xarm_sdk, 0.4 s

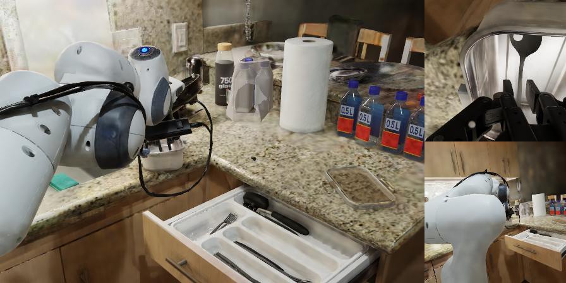R 727 537 38, 37 29 -88, -80 59 -14, 18. Camera -6 -350 553, 66 63 -40, 69 -72 0
arm.set_servo_cartesian([727.3, 537.4, 38.1, -171.0, 26.8, -122.5])
arm.set_gripper_position(184)

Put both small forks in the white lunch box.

arm.set_servo_cartesian([723.2, 492.9, 118.9, -173.9, 23.6, -132.5])
arm.set_gripper_position(234)
